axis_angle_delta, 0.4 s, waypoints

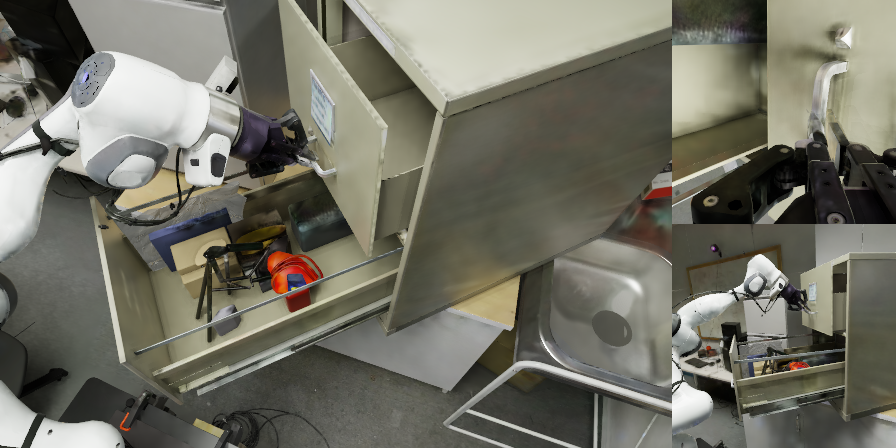R 615 -206 536, 53 -47 -70, 52 -47 71, 13. Camera 156 -453 1107, 51 22 -83, 39 -92 -1

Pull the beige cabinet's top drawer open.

position: -5.4 4.8 0.1; rotation: -0.31 0.94 -0.16 0.7; gripper: 0.0
